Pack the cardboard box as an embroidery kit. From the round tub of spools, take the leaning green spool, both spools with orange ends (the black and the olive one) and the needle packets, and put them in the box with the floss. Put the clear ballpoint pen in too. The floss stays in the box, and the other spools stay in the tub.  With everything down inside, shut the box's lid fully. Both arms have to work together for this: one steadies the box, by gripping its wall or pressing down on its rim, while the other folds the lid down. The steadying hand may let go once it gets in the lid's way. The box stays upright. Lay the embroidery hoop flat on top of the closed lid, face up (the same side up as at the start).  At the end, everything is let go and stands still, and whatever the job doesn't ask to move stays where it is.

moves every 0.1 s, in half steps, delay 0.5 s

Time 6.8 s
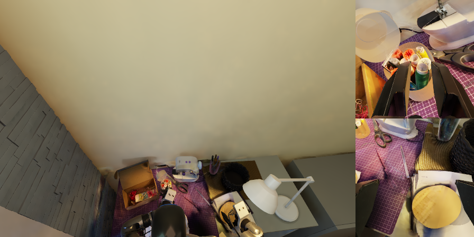C546 R556734320462557573590507542082e559733260 L479763359507531595591537481021e435741299

L498512500
L500510498
L500508498498500502479
L500508498498500502479
L498508496498500502488
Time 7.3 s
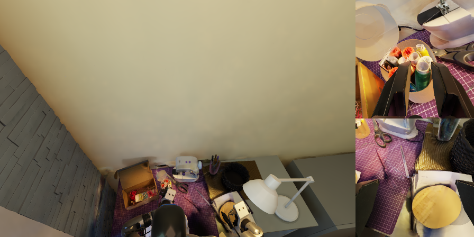C546 R556734320462557573590507542082e559733260 L478766360507531595591537481021e436741299

L498506496498500502488
L500506498498500500488
L504494498
L508482500
L510480501
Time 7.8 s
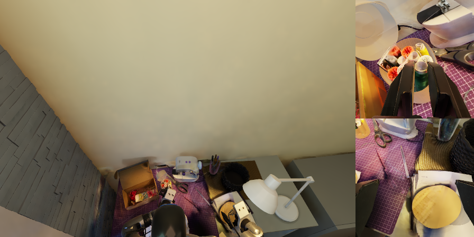C546 R556734320462557573590507542082e559733260 L478766361506532595591537481013e436741299

L506484502
L502492502
L502494502
L500494502
L500494502
L502494502
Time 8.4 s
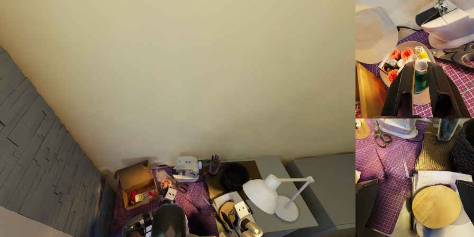C546 R556734320462557573590507542082e559733260 L479765360506533594591537481013e436741299

L500496502
hold
hold
hold
L502488500
L504476500
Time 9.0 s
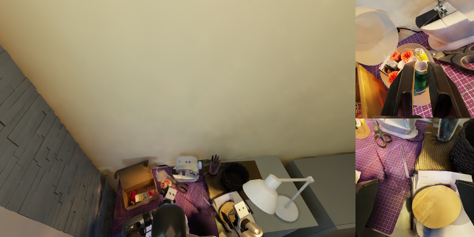C546 R556734320462557573590507542082e559733260 L480765360507533594591537481013e437741300

L504470500
L502470500
L502470500
L500478500
L498478500
L498474502
L498470502498502502490
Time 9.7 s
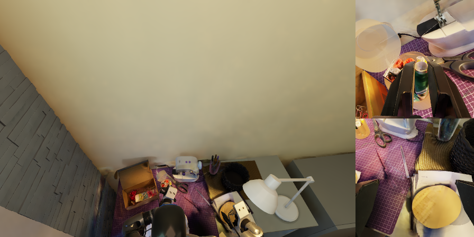C546 R556734320462557573590507542082e559733260 L481760361507532594591536481013e437740301

L498472502
L488478501494506504490
L482482503490510505490
L474490505484514505490
L474496505480518505490
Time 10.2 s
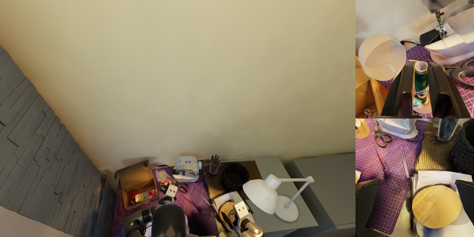C546 R556734320462557573590507542082e559733260 L481754361507532594591537481013e436738303

L472500505480518505490
L474500505480520505490
L472502505480520505490
L468502506480518505490
L476502507486510503490
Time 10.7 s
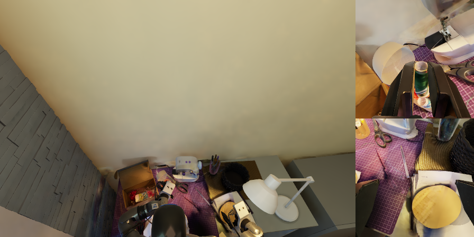C546 R556734320462557573590507542082e559733260 L478749362512539591588538472013e432732305

L476502507486510503490
L470502508484512505490
L459500512484514507490
L467502510488510505490
L466504508488510505490
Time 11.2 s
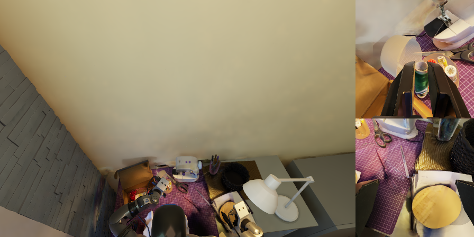C546 R556734320462557573590507542082e559733260 L472749362524553582580536453013e424723304

L464504508486512505490
L457502512484512507490
L463502512486510505490
L461502512488510505490
L457504512488510505490
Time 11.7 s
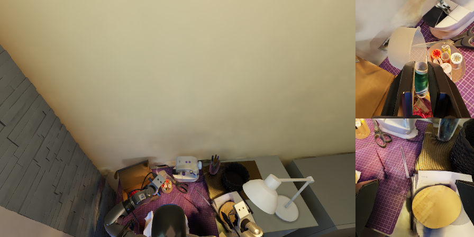C546 R556734320462557573590507542082e559733260 L467750363531562572573532440013e421717303

L455504514488512507490
L459502512488510505490
L461508512490508505490
L461514512490506505490
L465514512492506506490
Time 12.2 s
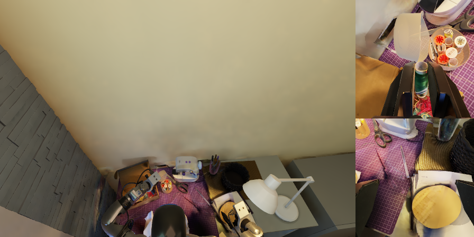C546 R556734320462557573590507542082e559733260 L461751364537572560564527428013e420713302

L473518511494504504490
L477522511496504502490
L481524511
L484530509
L488530507
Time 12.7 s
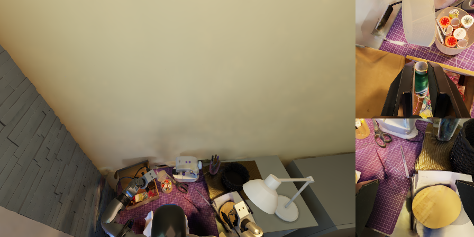C546 R556734320462557573590507542082e559733260 L455753365539578548556522420013e420711303

L490530507
L488528509
L488530509
L488530509
L488522507
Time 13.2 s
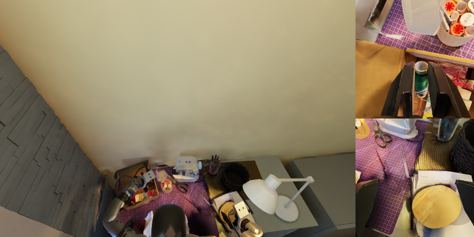C546 R556734320462557573590507542082e559733260 L453759366540580544553519417013e421712304

L488520507
L490522505
L490518505
L490508505
L490502505
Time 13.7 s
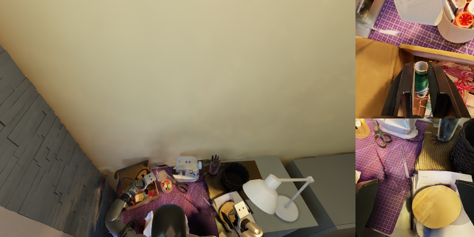C546 R556734320462557573590507542082e559733260 L452767366540580544552519417013e423716305

L490500503500498502514
L490500503500498502514
L494500502500498502510
L496498504
hold
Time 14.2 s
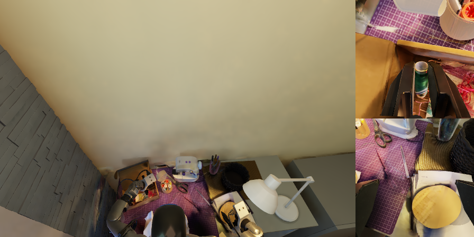C546 R556734320462557573590507542082e559733260 L452770367540580545553520417013e424718305

hold
L498486498500500500489
L496476496500500500489
L496468492500500498494
L498466492
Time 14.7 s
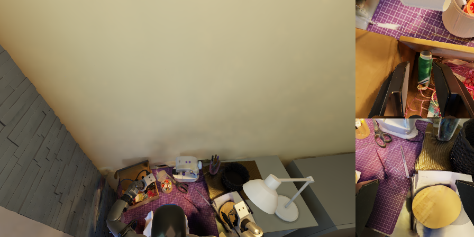C546 R556734320462557573590507542082e559733260 L451770367539580545553520418025e423718305

L498466492
L498466494
L498466494
L496468494
L498480494
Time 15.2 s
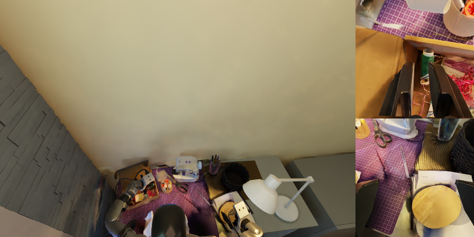C546 R556734320462557573590507542082e559733260 L450766366538581545553521418014e422716304

L500490496
L502496498
L500496500
L500496500
L500496500
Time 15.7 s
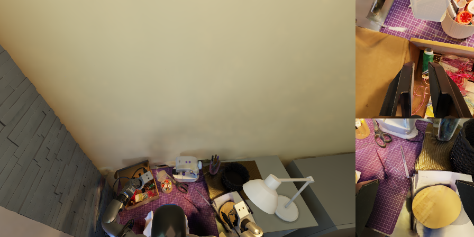C546 R556734320462557573590507542082e559733260 L449760365538580545553521418014e420712303

hold
hold
hold
hold
L508504498502500494500e500504498
L534514494507500480500e497518490
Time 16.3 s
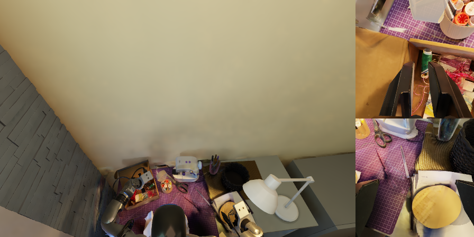C546 R556734320462557573590507542082e559733260 L449759365539580545553520418014e420712302

L563520485514496459500e491534478
L577512484519484441500e488542467
L573490488521472433500e488542461
L546478494517464439500e490534463
L524474499512470455500e491520474
L510478504509484476500e497508488
L504488502504494490500
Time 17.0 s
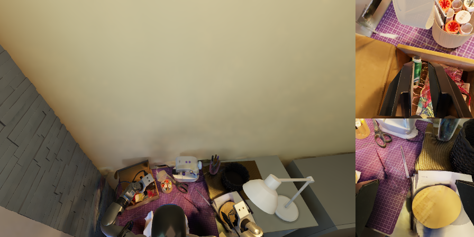C546 R556734320462557573590507542082e559733260 L455763363548572550559515421014e419716300

hold
L502502496
L502504496
L502504496
hold
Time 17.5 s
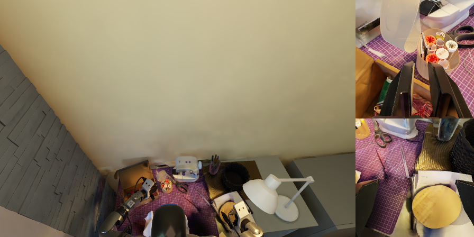C546 R556734320462557573590507542082e559733260 L462761361557549566576500435014e417721293

hold
hold
hold
L504504500
L506508500
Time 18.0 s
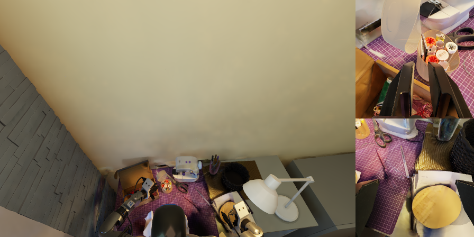C546 R556734320462557573590507542082e559733260 L462761361557548566576499435014e417722293

L508510500
L506512500
L504512500
L504512500
L504512500
L502510500
L504508502
L506508504
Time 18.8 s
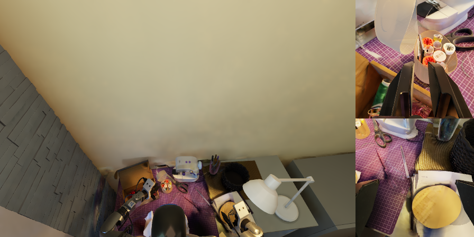C546 R556734320462557573590507542082e559733260 L463761361558547566576498435014e418723294

L506508506
L506504508
L506504508500498502500
L504504506
L502504504
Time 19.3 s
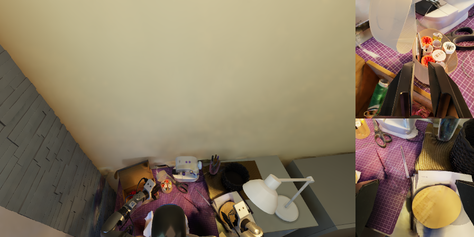C546 R556734320462557573590507542082e559733260 L464763361558547566576498435014e418724294

hold
hold
hold
L504502504
L506502506
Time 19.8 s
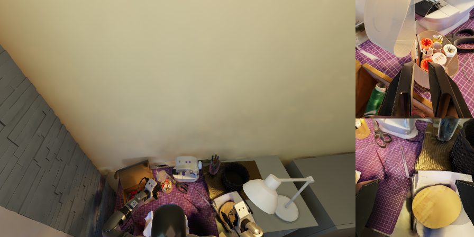C546 R556734320462557573590507542082e559733260 L466764363557547567577498436014e419725295

L506502508
L506502508
L504504508
L506504506
L506502508
L506502508
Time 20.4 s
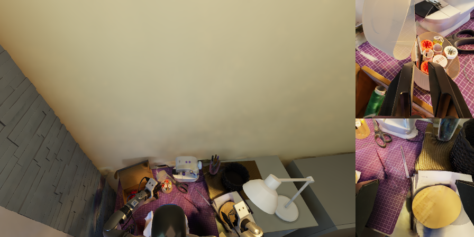C546 R556734320462557573590507542082e559733260 L466764363557547567577498436014e420725296

L504502508
L506502508
L506502508
L506502508
L504502504
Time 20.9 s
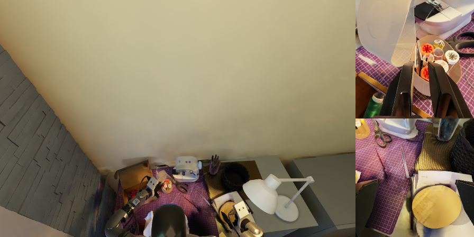C546 R556734320462557573590507542082e559733260 L468764365557548567577498436014e421726298

hold
L500500500500502502485
L500500500500502502485
L500500502500500502494
L500500502500500500494
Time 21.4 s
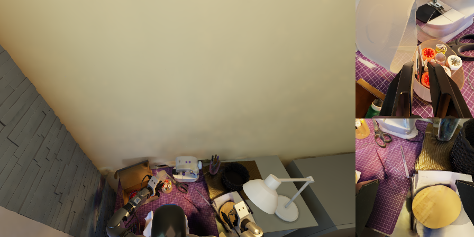C546 R556734320462557573590507542082e559733260 L469765367557548567577498436014e422727299

L500500500500500500494
hold
hold
hold
hold
